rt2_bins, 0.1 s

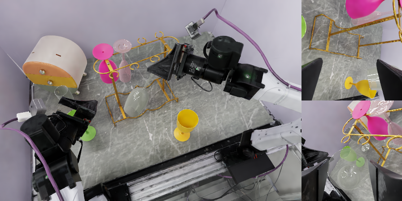R 277 6 393, 72 69 -8, 51 -60 -61, 69. L 249 256 290, 89 -26 -38, 14 -64 76, 91. Camera -85 147 833, 49 -16 -86, -32 -95 0

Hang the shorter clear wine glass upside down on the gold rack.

0 128 133 130 116 122 134 177 129 132 124 141 133 124 0
